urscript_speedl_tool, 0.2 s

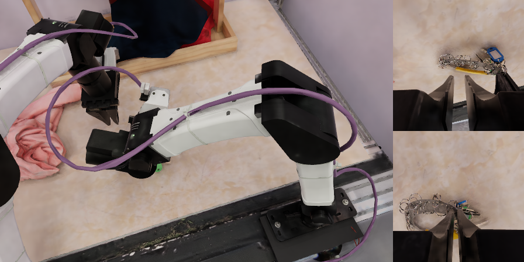R -118 637 365, -4 60 80, 98 18 -8, 6. L -206 605 406, 9 98 17, 100 -9 2, 16. Camera 724, -1 85 52, 100 1 0

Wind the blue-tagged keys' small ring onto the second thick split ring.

speedl(in_tool([-0.006, -0.004, -0.004, 0.12, 0.50, -0.26]), a=5) # right
rq_move(255) # right
speedl(in_tool([0.011, 0.060, 0.011, 0.01, -0.07, -0.03]), a=5) # left
rq_move(208) # left
